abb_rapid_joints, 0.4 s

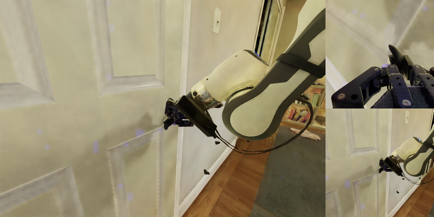R joints 7 44 -3 -108 -6 199 75, 786 70 97, 73 7 -68, 59 44 67, 17. Camera 470 448 314, 64 -70 -31, -74 -67 0
MoveAbsJ [6.5,43.9,-3.2,-107.8,-6.5,199.1,74.5], vmax, fine, tool0;
g_MoveTo 16.9;

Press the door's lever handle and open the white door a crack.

MoveAbsJ [13.1,34.0,-4.6,-121.2,9.2,200.5,84.7], vmax, fine, tool0;
g_MoveTo 0.4;
